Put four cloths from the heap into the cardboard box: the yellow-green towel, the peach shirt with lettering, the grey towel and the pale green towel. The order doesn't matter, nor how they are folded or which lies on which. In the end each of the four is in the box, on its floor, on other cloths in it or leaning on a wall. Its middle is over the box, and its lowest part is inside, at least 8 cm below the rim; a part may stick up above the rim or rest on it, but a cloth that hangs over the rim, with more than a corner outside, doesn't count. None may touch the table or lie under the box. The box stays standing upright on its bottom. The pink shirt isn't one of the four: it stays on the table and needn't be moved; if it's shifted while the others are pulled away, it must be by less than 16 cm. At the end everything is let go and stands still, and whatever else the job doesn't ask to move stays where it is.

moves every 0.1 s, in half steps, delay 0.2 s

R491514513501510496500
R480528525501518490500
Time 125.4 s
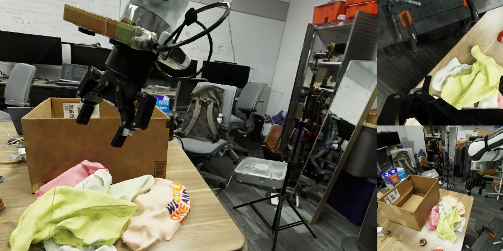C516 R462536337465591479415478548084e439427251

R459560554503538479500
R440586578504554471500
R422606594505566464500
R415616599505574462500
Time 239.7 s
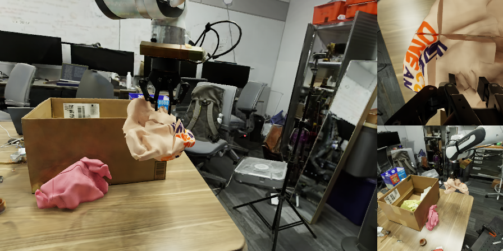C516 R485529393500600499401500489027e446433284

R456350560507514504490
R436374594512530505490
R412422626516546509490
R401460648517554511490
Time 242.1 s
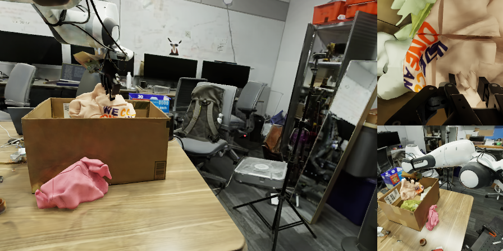C516 R424549467495596527431477569027e432474330

R501630523501506493490
R500614524501504493490
R500588524501504493490
R498572523503504494490
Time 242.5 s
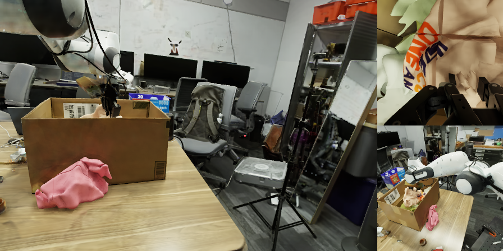C516 R424569467496597523431480570027e432483333

R499552518501504493540
R499542513501504493540
R500536508501504493540
R500532503500504494540
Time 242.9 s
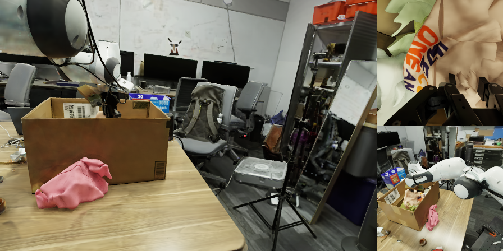C516 R424574469496597524432480570034e432489335

R502528504501504493540
R502522504501504493532
R500520506501504493524
R499514504501504496515
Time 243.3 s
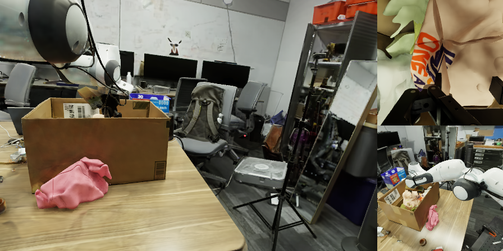C516 R424576469497597523432481570068e431491335

R500506506503502497507
R503500506
R504496504
R503496503
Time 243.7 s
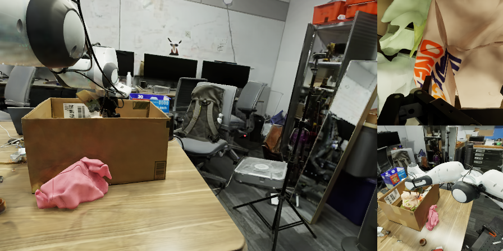C516 R424578469499597523432482571084e430493336

hold
hold
hold
hold
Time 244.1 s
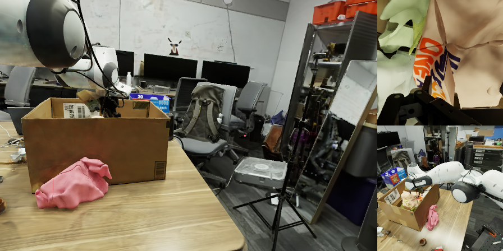C516 R424578470499597525432481571084e430493336

R501502496
R501502496
R501502496
R501500496
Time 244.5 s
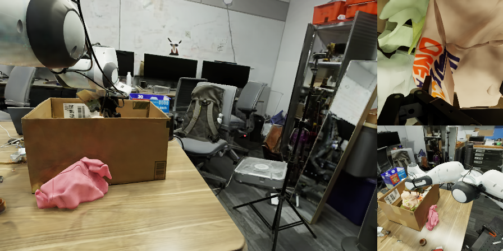C516 R424578470499597525432481571084e430493336

R498498496
R498498496
R497498497
R497496497
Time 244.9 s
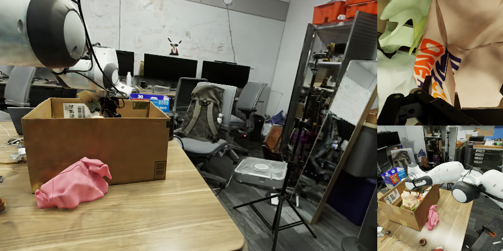C516 R424579470499597525432481571084e431493336

R497496497
R497496497
hold
R501478493
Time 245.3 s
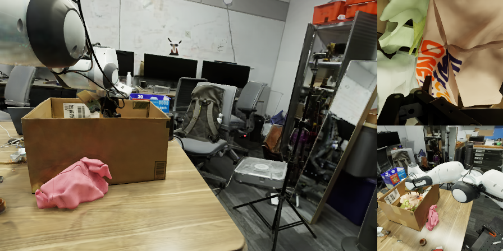C516 R424578470499597525432481571084e431492336

R504460490
R508418480
R511382470
R514352458
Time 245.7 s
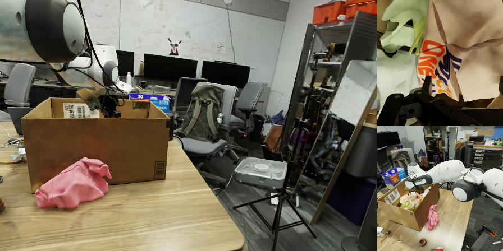C516 R424574469499597525433481571084e431487334

R516334447
R517338440493498499500
R517346437492498500500
R514374443492498500500
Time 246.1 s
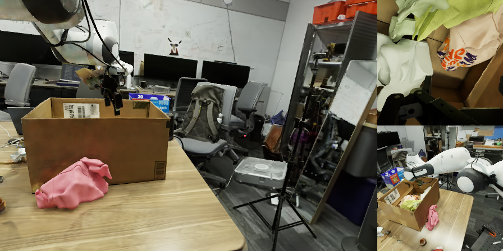C516 R426550467499596528433479571084e432474329

R513396450493498499500
R511430461493496499500
R509452473494496500500
R508478483494496500500
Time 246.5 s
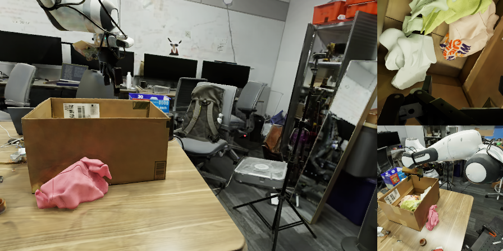C516 R428529460499596526433480572084e433462323

R505494488494496500500
R504502493494496500500
R503504494
R504502496
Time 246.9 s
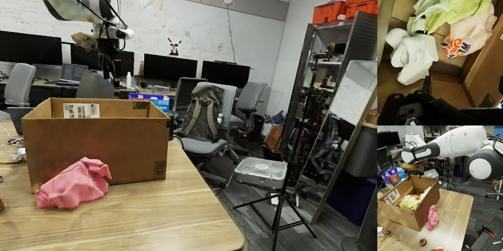C516 R428527459499597526433480572084e433459321

R503500497
hold
hold
R499496504
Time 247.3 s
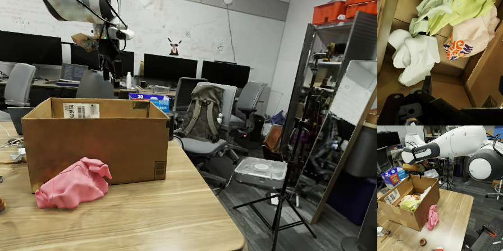C516 R428528457499597524432482571084e433459321

R497498506
R497500506
R497502506
R497504506
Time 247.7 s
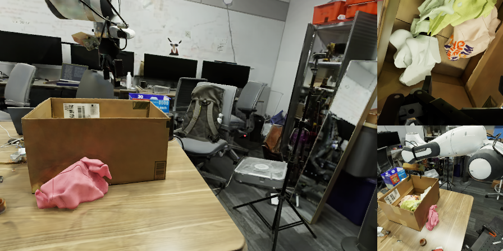C516 R429527457499597524432482571084e433459321

R497506506
R499506504
R499504504
hold
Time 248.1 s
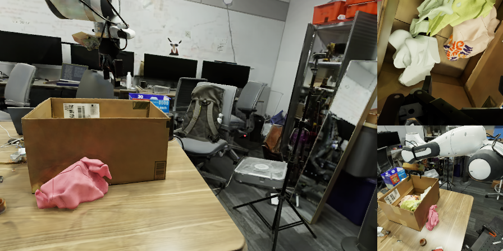C516 R428528458499597523432482571084e433460322

hold
hold
hold
hold
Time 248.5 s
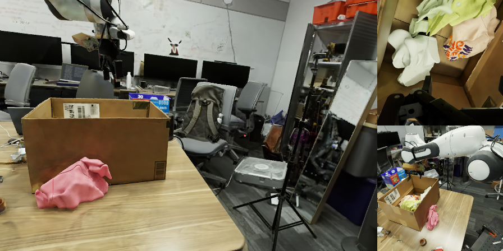C516 R428528458499597524432482571084e433460322

hold
hold
hold
hold
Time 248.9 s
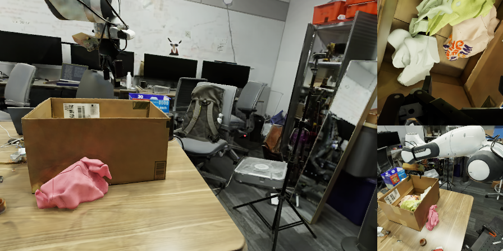C516 R428528458499597524432482571084e433460322

hold
hold
hold
hold
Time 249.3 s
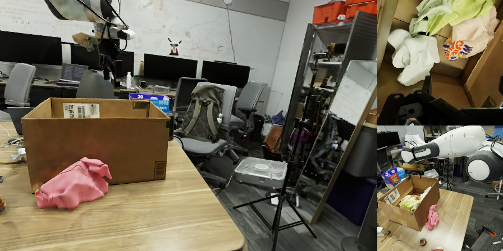C516 R428528458499597524432482571084e433460322

hold
hold
hold
hold
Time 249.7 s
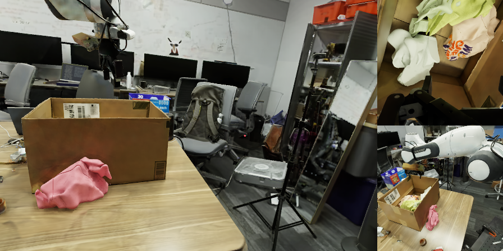C516 R428528458499597524432482571084e433460322

done
